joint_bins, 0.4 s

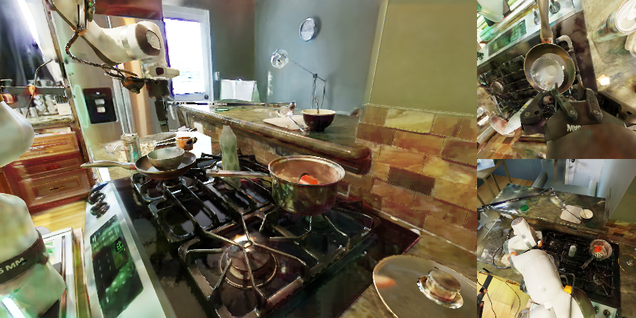R joints -26 2 67 -119 -13 110 66, 409 299 183, -1 -23 -97, 33 92 -22, 53. Camera 179 -528 378, 51 78 -36, 83 -55 -1

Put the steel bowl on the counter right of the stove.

132 152 127 127 109 124 142 100
